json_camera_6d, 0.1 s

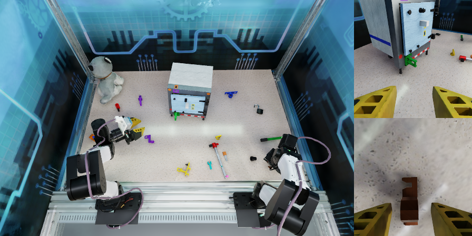R 463 216 981, 27 30 92, 66 64 -40, 40. L -167 35 953, 85 -37 38, 52 73 -45, 38. Camera 984, -1 -51 -86
{"right": {"position": [0.463, 0.216, 0.981], "rotation": [0.703, -0.710, 0.032, 0.659, 0.635, -0.402], "gripper": 0.040}, "left": {"position": [-0.167, 0.035, 0.953], "rotation": [0.107, -0.575, -0.811, 0.519, 0.728, -0.447], "gripper": 0.038}}

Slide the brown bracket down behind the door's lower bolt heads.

{"right": {"position": [0.465, 0.215, 0.985], "rotation": [0.701, -0.712, 0.033, 0.662, 0.634, -0.400], "gripper": 0.040}, "left": {"position": [-0.167, 0.035, 0.953], "rotation": [0.107, -0.574, -0.812, 0.519, 0.729, -0.446], "gripper": 0.038}}
